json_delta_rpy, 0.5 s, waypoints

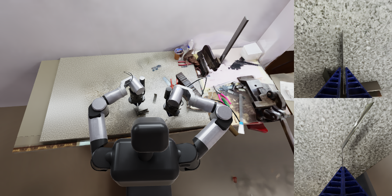R 315 -185 60, 0 0 -100, -63 -78 1, 3. L 427 54 21, 0 1 -100, 14 -99 -1, 11. Camera -91 -14 1120, 47 -1 -88, -3 -100 -1

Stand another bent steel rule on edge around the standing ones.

{"right": {"position": {"x": 1.1, "y": 35.0, "z": 5.0}, "rotation": {"roll": 0.3, "pitch": 0.1, "yaw": 18.0}, "grip": 0.00}, "left": {"position": {"x": 1.2, "y": 40.0, "z": 50.0}, "rotation": {"roll": 0.2, "pitch": 0.0, "yaw": -0.8}, "grip": 0.28}}
